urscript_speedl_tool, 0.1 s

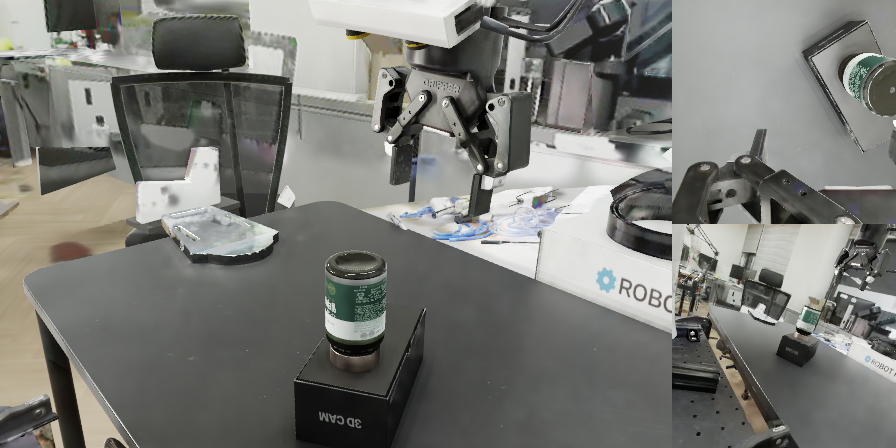R 88 167 512, -4 100 4, -64 -6 77, 88. Camera 449, 0 35 94, 100 0 0

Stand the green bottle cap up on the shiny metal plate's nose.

speedl(in_tool([-0.023, -0.054, 0.080, -0.89, -0.41, -0.63]), a=5)
rq_move(0)
